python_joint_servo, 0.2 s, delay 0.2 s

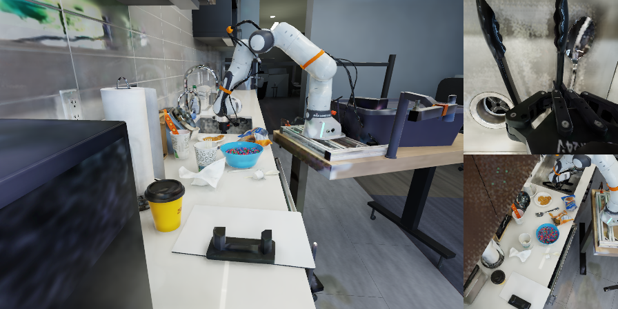R joints -28 52 -11 -113 30 161 -47, 404 -380 -119, -3 2 -100, 31 95 1, 7. Camera 750 1113 380, -24 -91 -34, -97 25 1
arm.servo_j([-0.497, 0.903, -0.195, -1.973, 0.518, 2.809, -0.819])
arm.gripper.move(0.007)

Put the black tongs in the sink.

arm.servo_j([-0.533, 0.944, -0.153, -1.957, 0.537, 2.867, -0.857])
arm.gripper.move(0.000)
